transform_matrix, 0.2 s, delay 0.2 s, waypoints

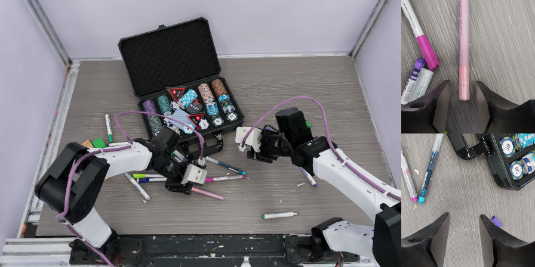R 275 -127 122, 38 65 -66, 91 -14 39, 38. L 191 64 19, -22 -68 -70, -95 32 -1, 31. Camera -159 8 951, 50 2 -86, -1 -100 -3
right matrix: -0.157 0.910 0.384 0.275 0.748 -0.145 0.648 -0.127 0.645 0.388 -0.658 0.122; gripper: 0.038
left matrix: -0.234 -0.947 -0.220 0.191 -0.662 0.321 -0.677 0.064 0.712 -0.013 -0.702 0.019; gripper: 0.031

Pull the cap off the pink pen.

right matrix: -0.155 0.912 0.380 0.275 0.746 -0.144 0.650 -0.127 0.648 0.384 -0.658 0.122; gripper: 0.039
left matrix: -0.231 -0.946 -0.226 0.188 -0.678 0.323 -0.660 0.066 0.698 0.001 -0.716 0.015; gripper: 0.000
